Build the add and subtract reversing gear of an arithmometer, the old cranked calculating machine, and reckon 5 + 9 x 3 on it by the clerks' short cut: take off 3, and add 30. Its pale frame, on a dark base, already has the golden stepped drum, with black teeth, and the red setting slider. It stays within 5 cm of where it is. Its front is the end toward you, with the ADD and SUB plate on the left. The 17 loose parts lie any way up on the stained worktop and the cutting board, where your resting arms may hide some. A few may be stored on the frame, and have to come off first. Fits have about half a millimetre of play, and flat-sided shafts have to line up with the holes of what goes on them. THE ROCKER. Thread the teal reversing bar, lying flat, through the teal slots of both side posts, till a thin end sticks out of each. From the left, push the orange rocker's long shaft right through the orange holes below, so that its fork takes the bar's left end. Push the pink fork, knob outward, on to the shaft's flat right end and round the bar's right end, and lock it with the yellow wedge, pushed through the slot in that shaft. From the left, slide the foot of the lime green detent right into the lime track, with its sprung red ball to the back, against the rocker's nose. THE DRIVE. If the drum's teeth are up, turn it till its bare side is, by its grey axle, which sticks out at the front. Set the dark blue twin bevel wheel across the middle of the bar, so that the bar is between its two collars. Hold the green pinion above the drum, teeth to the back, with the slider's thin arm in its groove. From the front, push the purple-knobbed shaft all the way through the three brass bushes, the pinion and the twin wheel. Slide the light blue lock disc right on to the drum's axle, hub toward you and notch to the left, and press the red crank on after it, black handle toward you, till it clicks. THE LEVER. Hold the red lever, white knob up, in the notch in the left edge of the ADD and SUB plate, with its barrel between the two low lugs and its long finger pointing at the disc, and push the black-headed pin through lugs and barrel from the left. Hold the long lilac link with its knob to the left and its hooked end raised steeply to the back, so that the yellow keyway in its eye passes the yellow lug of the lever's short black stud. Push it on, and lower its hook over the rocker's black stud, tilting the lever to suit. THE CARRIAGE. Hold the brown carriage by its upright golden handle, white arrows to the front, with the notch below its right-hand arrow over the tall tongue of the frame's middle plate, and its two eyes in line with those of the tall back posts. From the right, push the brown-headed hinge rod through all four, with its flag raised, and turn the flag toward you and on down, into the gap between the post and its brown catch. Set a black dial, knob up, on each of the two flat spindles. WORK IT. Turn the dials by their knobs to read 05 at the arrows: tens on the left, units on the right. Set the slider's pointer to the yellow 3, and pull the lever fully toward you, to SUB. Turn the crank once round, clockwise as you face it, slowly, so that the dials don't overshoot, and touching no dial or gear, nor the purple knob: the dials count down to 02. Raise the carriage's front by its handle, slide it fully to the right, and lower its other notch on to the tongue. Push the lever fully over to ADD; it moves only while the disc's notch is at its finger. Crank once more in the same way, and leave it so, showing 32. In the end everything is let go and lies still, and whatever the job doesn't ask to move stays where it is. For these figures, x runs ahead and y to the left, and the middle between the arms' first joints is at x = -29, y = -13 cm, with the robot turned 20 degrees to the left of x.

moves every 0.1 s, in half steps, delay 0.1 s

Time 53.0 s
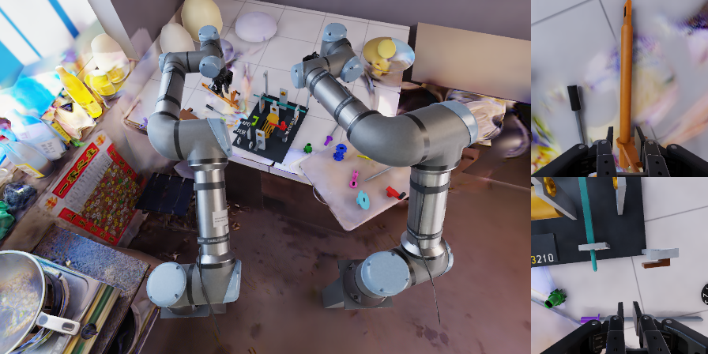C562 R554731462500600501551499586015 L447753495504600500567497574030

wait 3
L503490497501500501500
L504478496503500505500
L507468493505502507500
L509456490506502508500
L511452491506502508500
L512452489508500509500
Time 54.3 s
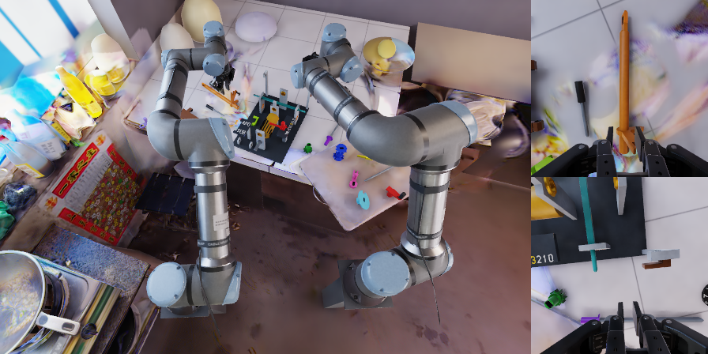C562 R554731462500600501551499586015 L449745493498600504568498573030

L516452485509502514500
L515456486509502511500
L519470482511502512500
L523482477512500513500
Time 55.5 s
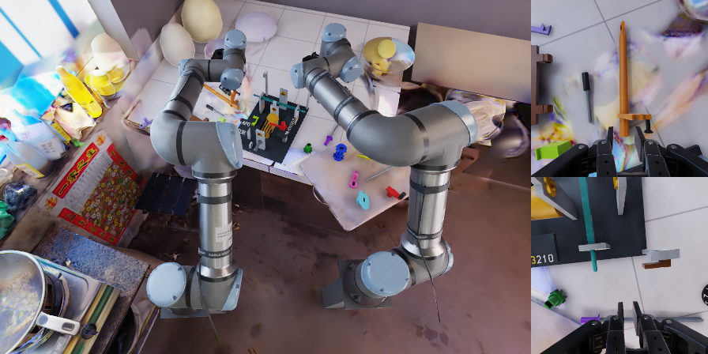C562 R554731462500600501551499586015 L457740486481597518569500573030

L521516479512498511500
L520516480512500511500
L517514483510500509500
L515510486509500508500
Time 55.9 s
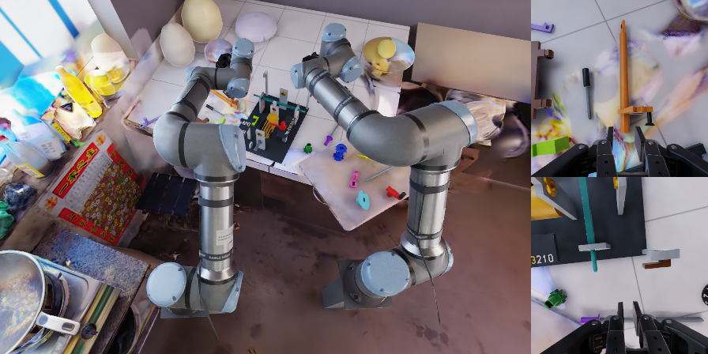C562 R554731462500600501551499586015 L460743483476594523568500573030

L513510488507500507500
L512508489507500507500
L509508490507500507500
L508508491507498507500
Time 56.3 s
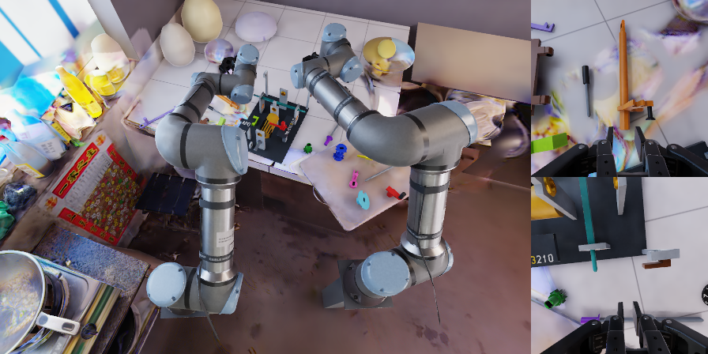C562 R554731462500600501551499586015 L462745481473593526568499573030

L508508491506498505500
L508508491506498505500
L507506493507500504500
L507506493506500502500
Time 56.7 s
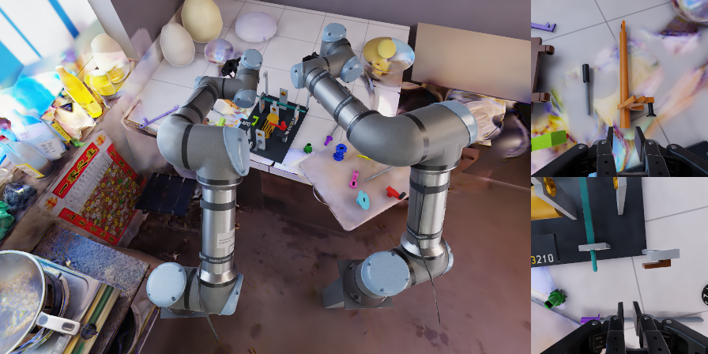C562 R554731462500600501551499586015 L462746480471591528568499574030

L505504494506500502500
L505504494
L505502494504500504500
L505502494
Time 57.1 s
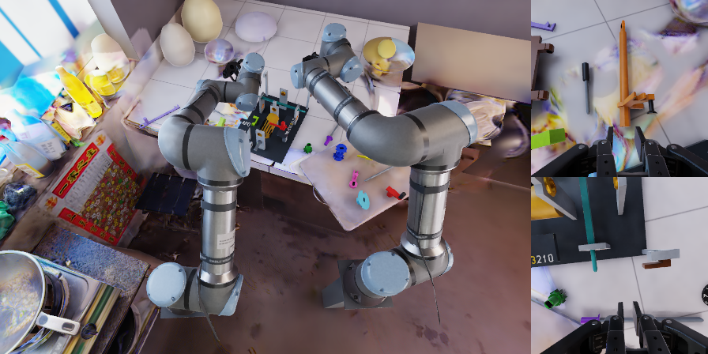C562 R554731462500600501551499586015 L463747480470590530568498573030

L504502496
L504502496504500504500
L504502496
L504504496
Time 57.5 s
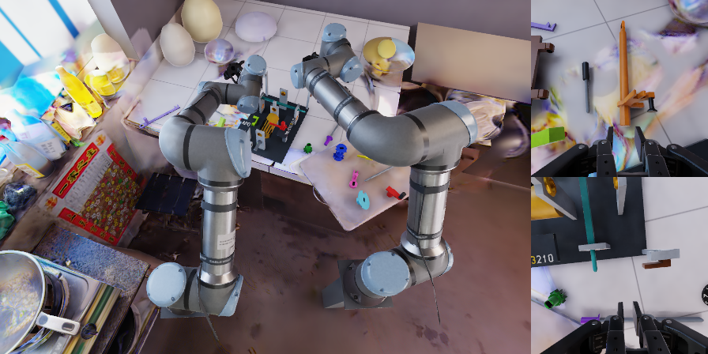C562 R554731462500600501551499586015 L464748479468590531568498573030

L504504496503498503500
L504504496503498503500
L505504494
L504504496503500503500
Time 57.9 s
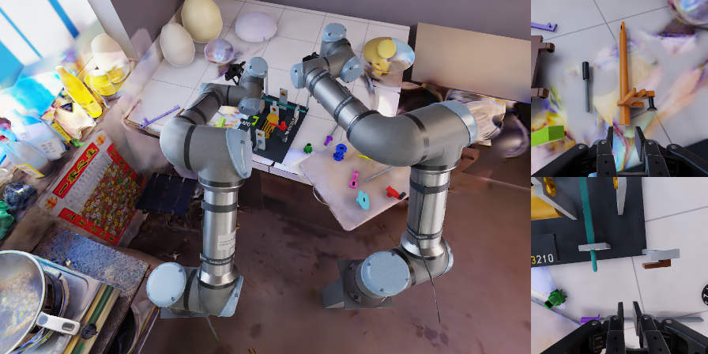C562 R554731462500600501551499586015 L464748479467589532568498574030

L504504496
L503502497
hold
hold
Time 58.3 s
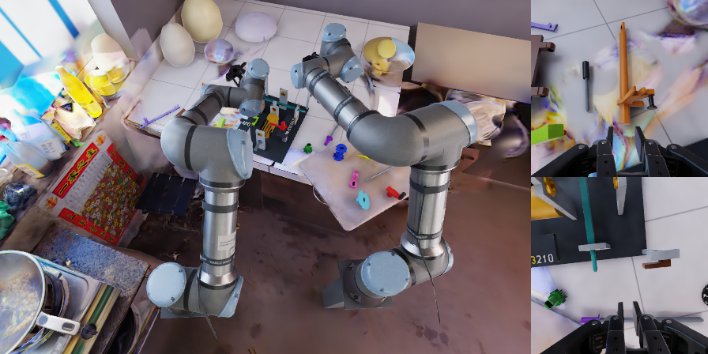C562 R554731462500600501551499586015 L465748479466588533568498574030

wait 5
L509492505499500501500
L516486509496498504500
L526480513493498505500
L529480515492498506500
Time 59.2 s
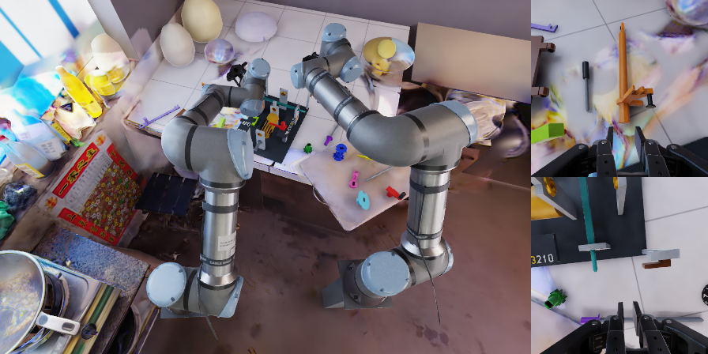C562 R554731462500600501551499586015 L466747479466588533568499574030

L525488514489498509500
L521494513488498511500
L516498512487500512500
L512502511487500512500
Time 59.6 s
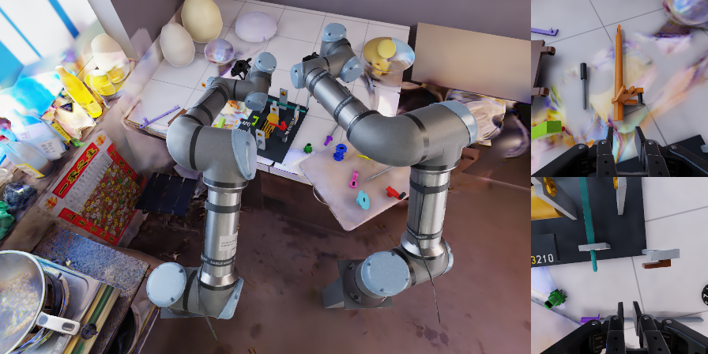C562 R554731462500600501551499586015 L469745480462588529567504574030

L509502511487500512500
L506504508489500509500
L502506507491498508500
L500508506492498506500
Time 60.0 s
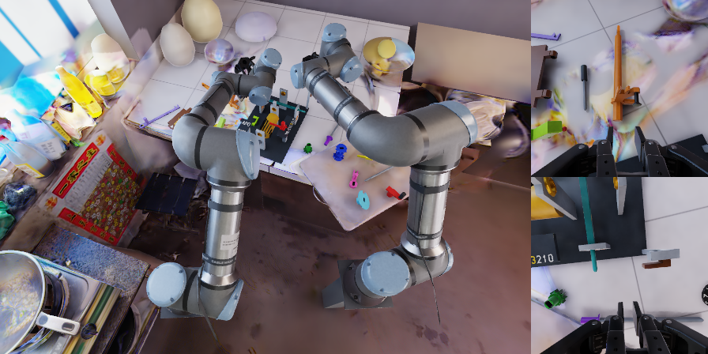C562 R554731462500600501551499586015 L470745482458587525567511574030

L497510503492498506500
L497512503493500505500
L496512502493500505500
L495512503493500505500
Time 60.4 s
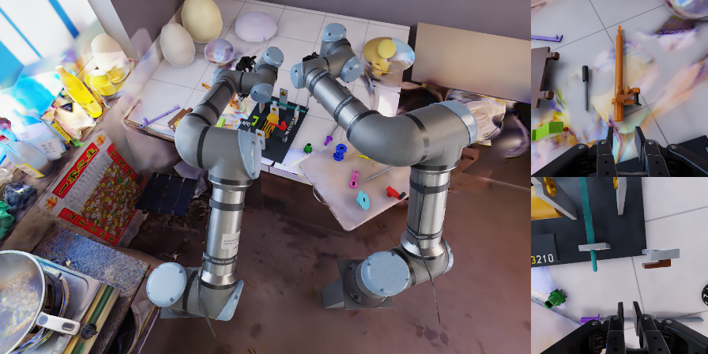C562 R554731462500600501551499586015 L470745482456587522566515574030

L495512503493500505500
L495512503492500506500
L495512503493500507500
L496512502493500507500
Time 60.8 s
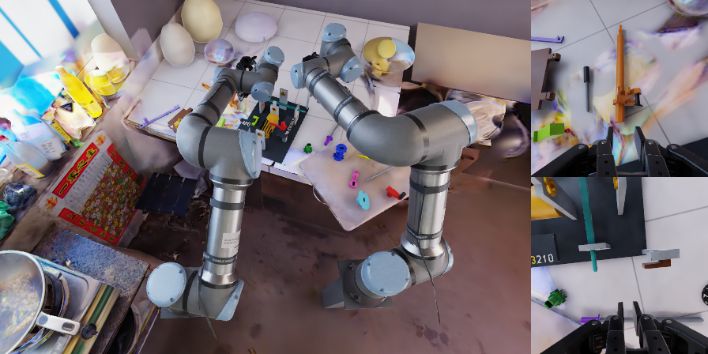C562 R554731462500600501551499586015 L469746482454587520566518573030

L496512502493500507500
L496512502493500505500
L497510503495500503500
L497508503
